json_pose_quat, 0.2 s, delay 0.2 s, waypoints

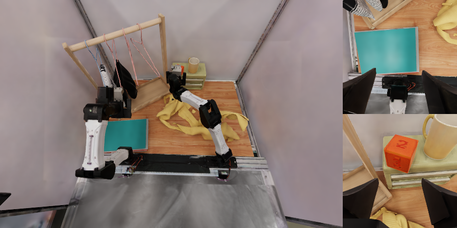R 571 -5 219, 99 -12 -13, -12 -99 2, 86. L 190 304 300, 60 1 -80, 0 -100 0, 87. Camera -195 11 954, 51 2 -86, 3 -100 -1
{"right": {"position": [0.571, -0.005, 0.219], "rotation": [0.048, 0.749, -0.035, 0.660], "gripper": 0.086}, "left": {"position": [0.190, 0.304, 0.300], "rotation": [0.003, -0.949, -0.001, -0.314], "gripper": 0.087}}

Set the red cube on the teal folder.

{"right": {"position": [0.595, -0.008, 0.219], "rotation": [0.046, 0.748, -0.032, 0.661], "gripper": 0.087}, "left": {"position": [0.189, 0.304, 0.300], "rotation": [-0.001, -0.950, -0.001, -0.313], "gripper": 0.088}}
